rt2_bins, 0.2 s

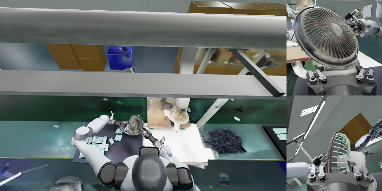R 391 36 122, 69 72 4, 58 -51 -63, 56. L 426 134 33, -24 -95 -20, -97 24 0, 77. Camera -62 37 1155, 64 -2 -77, 0 -100 2

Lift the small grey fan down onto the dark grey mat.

0 128 130 124 128 128 128 210 128 130 124 128 128 128 123
